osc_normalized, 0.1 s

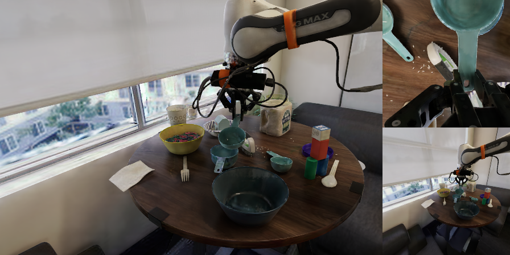R 718 21 151, 13 -13 -98, 91 41 7, 22. Camera 292 604 423, 69 -61 -39, -69 -72 -9

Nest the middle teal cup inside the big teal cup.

[0.024, -0.012, -0.010, -0.002, 0.001, 0.006, 0.99]
